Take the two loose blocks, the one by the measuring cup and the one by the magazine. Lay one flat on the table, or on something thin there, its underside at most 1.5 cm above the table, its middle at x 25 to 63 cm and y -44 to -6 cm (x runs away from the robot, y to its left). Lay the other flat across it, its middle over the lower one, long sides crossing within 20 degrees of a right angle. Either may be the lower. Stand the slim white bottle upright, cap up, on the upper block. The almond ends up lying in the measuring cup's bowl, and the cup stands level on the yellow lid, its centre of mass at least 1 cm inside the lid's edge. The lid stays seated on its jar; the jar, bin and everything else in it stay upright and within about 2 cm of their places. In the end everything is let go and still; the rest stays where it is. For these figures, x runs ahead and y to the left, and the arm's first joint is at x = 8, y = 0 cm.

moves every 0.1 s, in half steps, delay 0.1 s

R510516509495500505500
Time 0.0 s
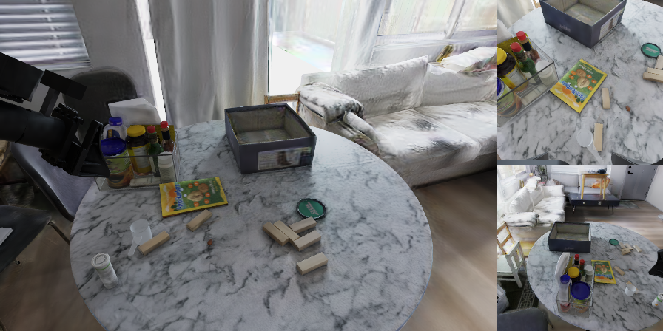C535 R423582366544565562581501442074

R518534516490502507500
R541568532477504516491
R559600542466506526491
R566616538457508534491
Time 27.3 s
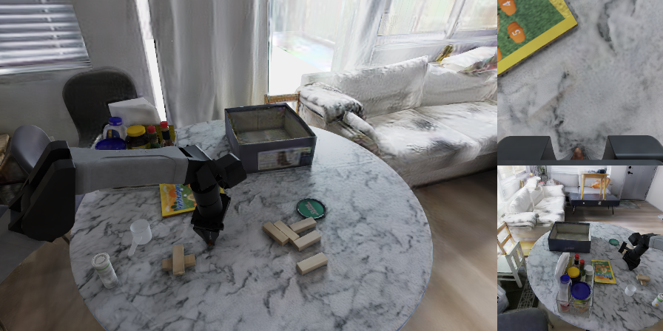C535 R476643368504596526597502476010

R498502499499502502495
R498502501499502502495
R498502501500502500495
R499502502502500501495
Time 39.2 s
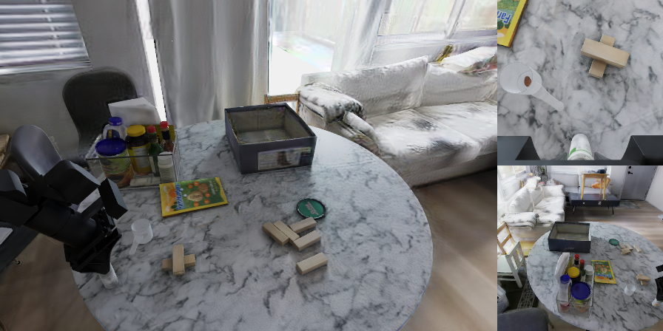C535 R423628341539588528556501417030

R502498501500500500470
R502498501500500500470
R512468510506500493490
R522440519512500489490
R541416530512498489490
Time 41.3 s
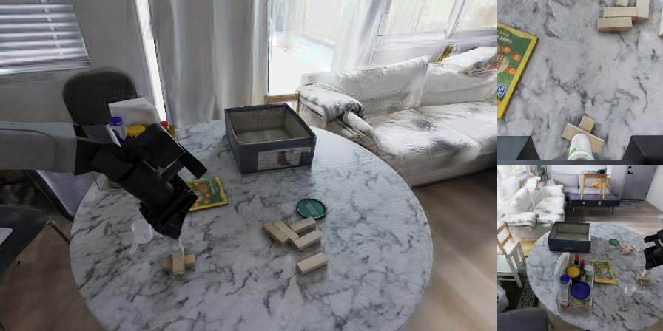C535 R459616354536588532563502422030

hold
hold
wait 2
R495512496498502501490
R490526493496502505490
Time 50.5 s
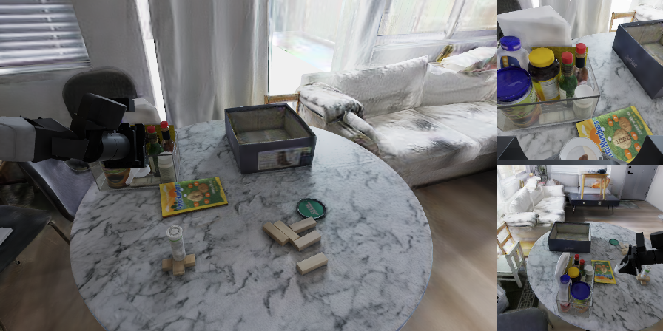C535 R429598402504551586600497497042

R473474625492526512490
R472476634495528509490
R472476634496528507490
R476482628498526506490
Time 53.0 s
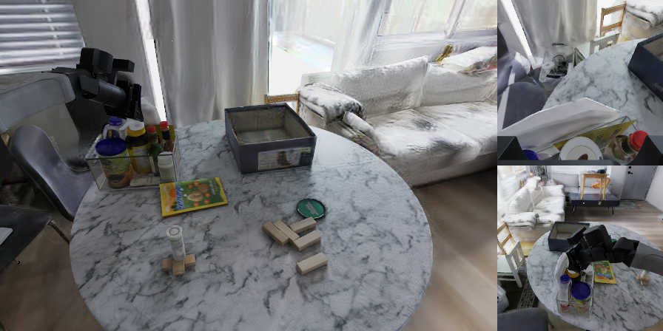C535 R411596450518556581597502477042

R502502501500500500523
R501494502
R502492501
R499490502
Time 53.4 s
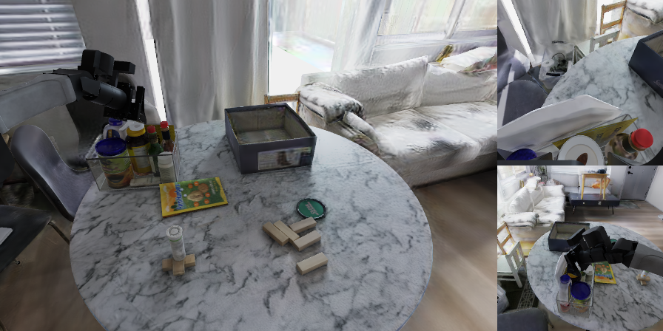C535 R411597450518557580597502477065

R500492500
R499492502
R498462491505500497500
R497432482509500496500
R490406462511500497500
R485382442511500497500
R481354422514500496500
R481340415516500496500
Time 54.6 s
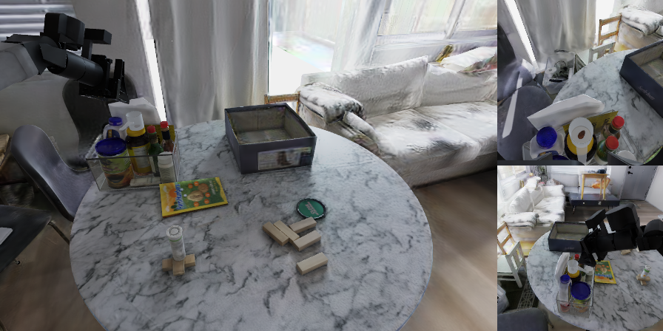C535 R407576435518556581597502477065

R498496487
R498496487
R497490489
R497490489
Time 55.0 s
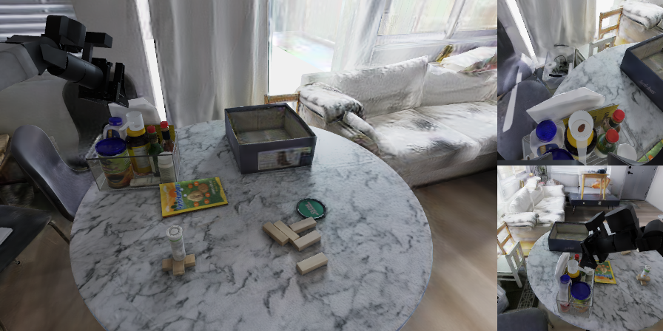C535 R407578435518557580597502477065

R499484489
R498482491
R498480493
R500480494
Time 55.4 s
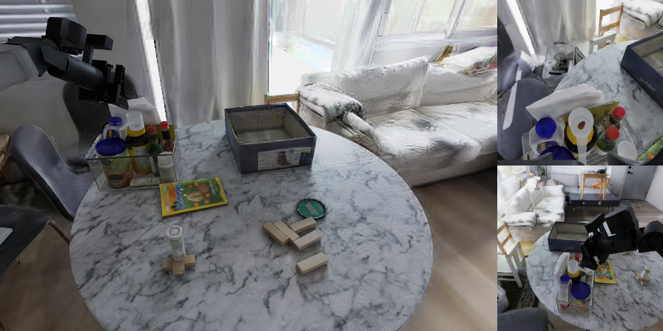C535 R407577434518557580597502477065

R499488498
hold
hold
R499504502
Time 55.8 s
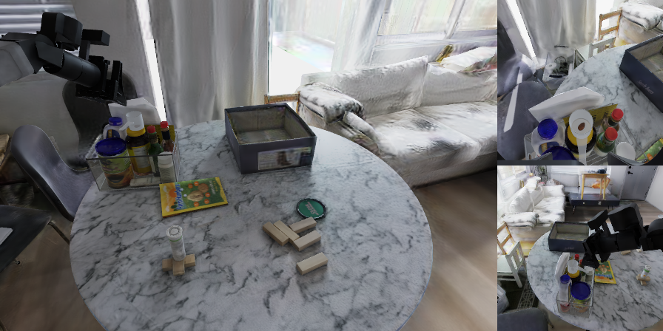C535 R407575434518556581597502477065

R499504502
R502504501
R501504502
R499504502
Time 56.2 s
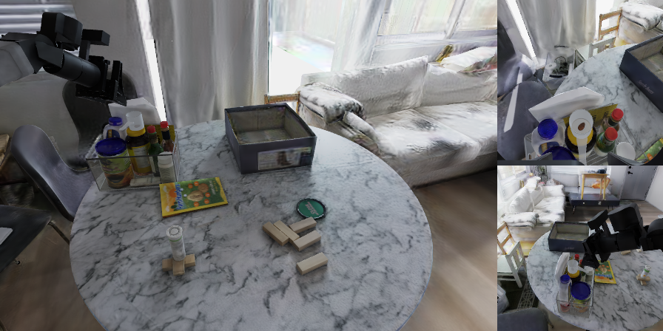C535 R407575434518556581597502477065

hold
hold
hold
hold
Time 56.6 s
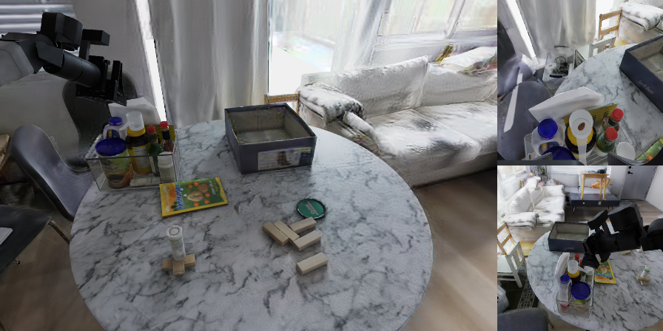C535 R407575434518556581597502477065

hold
hold
hold
hold
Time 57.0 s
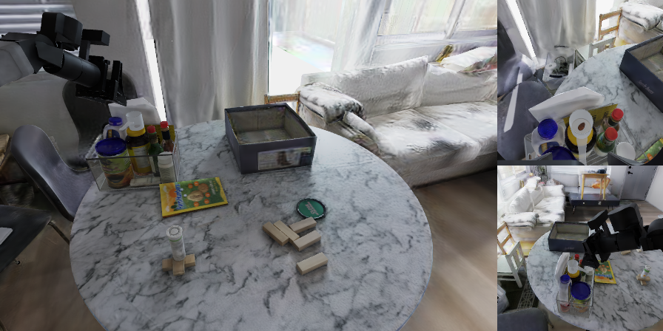C535 R407575434518556581597502477065

done
